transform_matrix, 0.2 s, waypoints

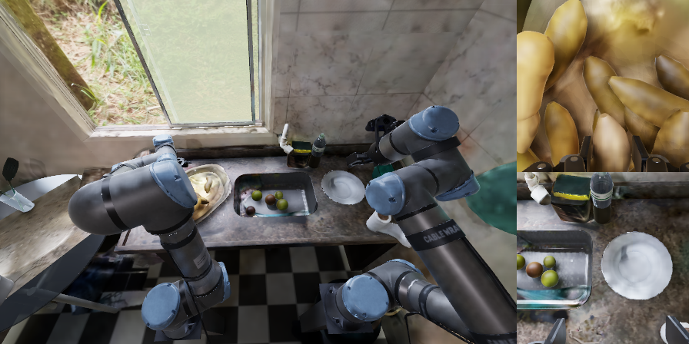R 371 -358 518, 43 1 -90, 2 -100 0, 88. L 479 398 195, -27 2 -96, -14 -99 2, 39. Camera -100 15 1060, 64 -2 -77, -3 -100 -1
right matrix: 0.902 0.016 0.432 0.371 0.012 -1.000 0.010 -0.358 0.432 -0.004 -0.902 0.518; gripper: 0.088
left matrix: 0.951 -0.142 -0.274 0.479 -0.143 -0.990 0.015 0.398 -0.273 0.025 -0.962 0.195; gripper: 0.039

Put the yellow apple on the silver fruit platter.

left matrix: 0.951 -0.143 -0.273 0.484 -0.144 -0.989 0.015 0.398 -0.272 0.025 -0.962 0.213; gripper: 0.038
